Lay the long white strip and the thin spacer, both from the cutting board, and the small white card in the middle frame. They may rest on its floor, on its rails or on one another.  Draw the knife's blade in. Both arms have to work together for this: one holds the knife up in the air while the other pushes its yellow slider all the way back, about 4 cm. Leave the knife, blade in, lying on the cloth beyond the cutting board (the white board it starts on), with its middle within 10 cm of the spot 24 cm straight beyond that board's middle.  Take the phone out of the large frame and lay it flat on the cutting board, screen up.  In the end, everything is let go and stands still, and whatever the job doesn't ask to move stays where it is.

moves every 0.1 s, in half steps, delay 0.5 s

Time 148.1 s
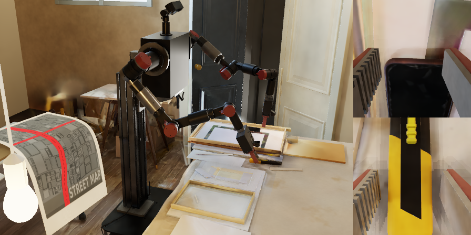C520 R598713671548587488475500403038e494668672 L624702761491599504475501403040e586629813 E500558

R469418514
R447430524
R436436528
R436436528
R436434528
R438436528
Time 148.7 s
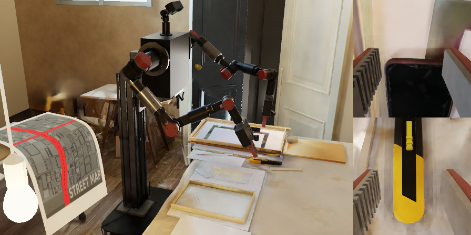C520 R596705671548587487474500403038e495667671 L624702761491599504475501403040e586629813 E500558

R464462518
R493492505
R500500500
hold
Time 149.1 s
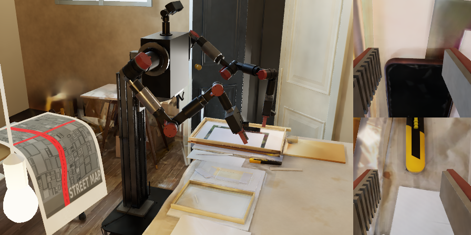C520 R583688677548587487475500403038e494668674 L624702761491599504475501403040e586629813 E500558

hold
R469538514503494518500e495502508
R393612546508482561500e484506532
R330644576514472589500e479506546
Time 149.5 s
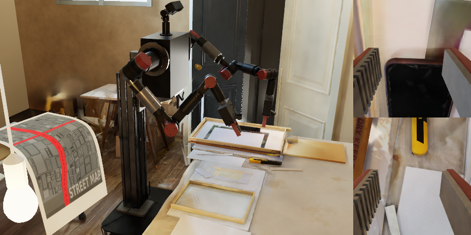C520 R576682681548587488475500403038e493668677 L624702761491599504475501403040e586629813 E500558

R351598569516476571500e481504539
R437534530509490529500e492502518
R488504507502498506500
hold
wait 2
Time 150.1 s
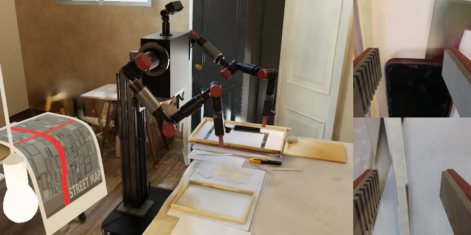C520 R552703691508600498489498401038e491669682 L624702761491599504475501403040e586629813 E500558

R500504500500500500493
R499508498500500500493
R499508498
R497508499
R497508499
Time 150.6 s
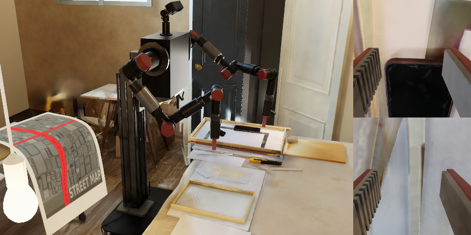C520 R547706693499600500492500400038e490670684 L624702761491599504475501403040e586629813 E500558

R499510498
R499510498
R497508499
R498508501
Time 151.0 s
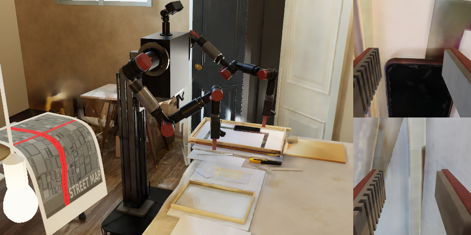C520 R548706693500600500492500400032e489670684 L624702761491599504475501403040e586629813 E500558

R498508501
R499508498
R499508498
R498508501
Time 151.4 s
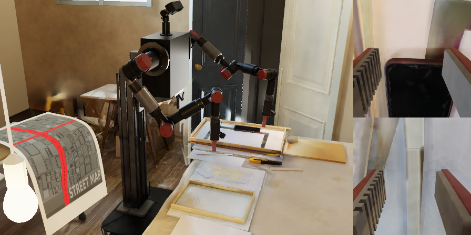C520 R547709693500600500492500400031e488670684 L624702761491599504475501403040e586629813 E500558

R498508501
R499510498
R499510498
R498508501
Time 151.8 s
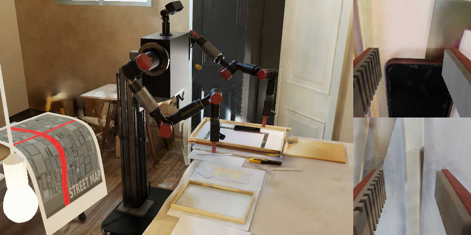C520 R547710693500600500492500400031e487671684 L624702761491599504475501403040e586629813 E500558

R498508501
R500510500
R500508500
R497506499
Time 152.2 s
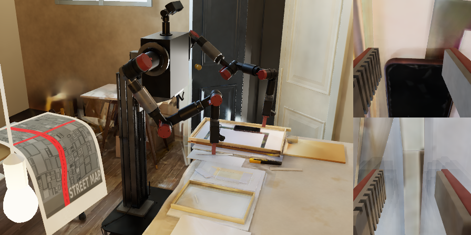C520 R547712692500600500492500400031e486671684 L624702761491599504475501403040e586629813 E500558

R499506498
R500506500
R500504500
R500504500
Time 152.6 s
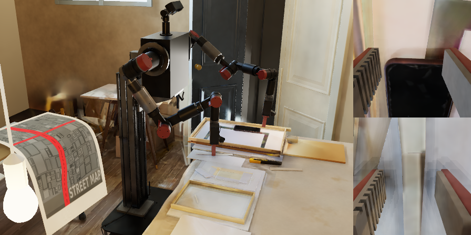C520 R547714692500600500492500400031e485672683 L624702761491599504475501403040e586629813 E500558

R498506501
R500500500
R500500500
R498500501
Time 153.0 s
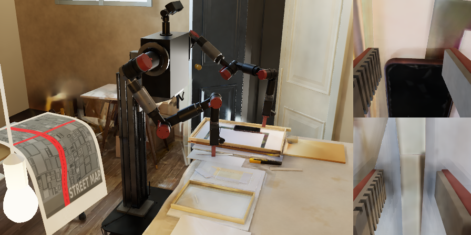C520 R547715692500600500492500400031e484672683 L624702761491599504475501403040e586629813 E500558

R498498501
R499498498
R499498498
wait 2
R498502501500500500495
R500502500500500500495
R500500500500500500493
R500500500500500500493
R500500500500500500493
R500500500500500500493
